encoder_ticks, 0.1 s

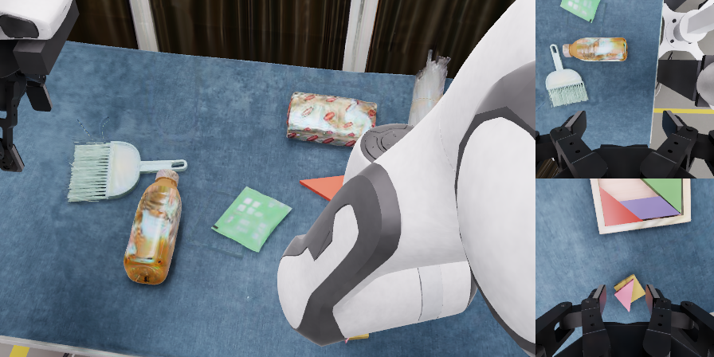R joints 17 -4 4 -171 -1 168 -6, 299 -138 54, 1 0 -100, -31 -95 0, 46. L joints 1 -40 0 -154 -1 112 44, 321 254 296, -4 -2 -100, -100 -5 4, 85. Camera -90 -79 820, 60 10 -80, 16 -99 0
2242,2004,2088,105,2041,3955,1983,46,2057,1591,2053,291,2038,3319,2548,85

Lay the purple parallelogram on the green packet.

2239,2003,2036,142,2050,3900,1761,62,2057,1591,2053,291,2038,3319,2548,85
